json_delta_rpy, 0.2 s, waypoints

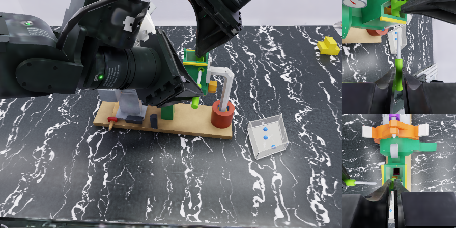R 308 -30 215, 3 69 -72, 99 -9 -4, 6. L 217 -18 192, 62 -60 -51, -9 -70 71, 10. Camera -104 -8 483, 67 5 -74, 6 -100 -2

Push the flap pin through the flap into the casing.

{"right": {"position": {"x": -1.7, "y": 0.7, "z": 3.0}, "rotation": {"roll": 1.4, "pitch": -2.8, "yaw": 0.5}, "grip": 0.00}, "left": {"position": {"x": 4.1, "y": -2.2, "z": -3.6}, "rotation": {"roll": 0.0, "pitch": 0.4, "yaw": 1.6}, "grip": 0.00}}
